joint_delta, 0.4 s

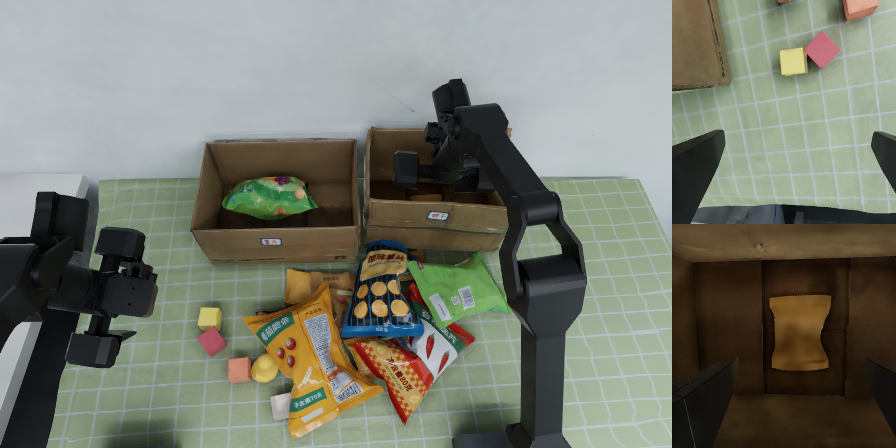R joints 6 134 117 -60 -1 12, 506 -242 129, 22 3 -97, -9 -99 -5, 76. L joints -2 76 63 -64 10 98, 261 264 208, 21 -18 -96, -96 16 -24, 86. Camera 3 -29 878, 50 -2 -87, -4 -100 0

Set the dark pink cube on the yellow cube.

R513353509423519479500 L500500500500500500501
